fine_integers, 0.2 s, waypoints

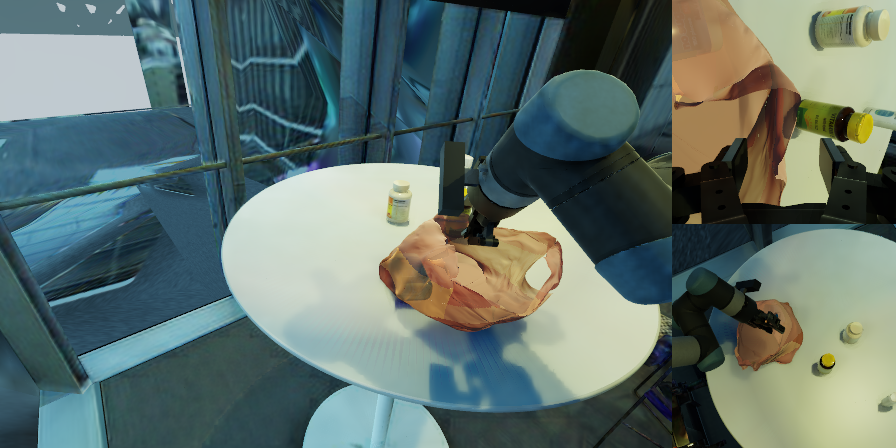R 547 8 142, 49 -51 -71, 49 -50 71, 46. Camera 307 477 393, 68 -53 -50, -61 -80 2
54695,810,14164,22090,8987,3714,4644

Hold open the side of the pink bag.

55595,-257,12666,22112,8994,3684,3043
